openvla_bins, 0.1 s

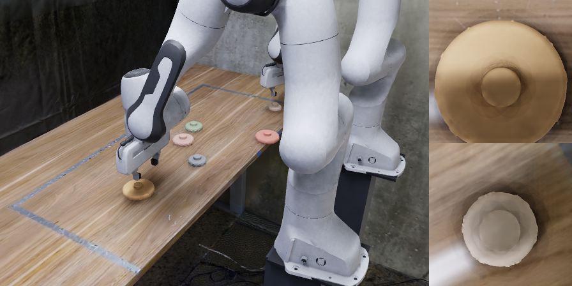R 266 -203 1682, 0 87 50, 85 -26 45, 70. L -192 71 1207, 0 87 50, 47 -44 76, 70. Camera 757, 0 -87 -50

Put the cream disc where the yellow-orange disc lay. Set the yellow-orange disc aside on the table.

125 132 136 128 128 128 201 123 134 134 128 128 128 204
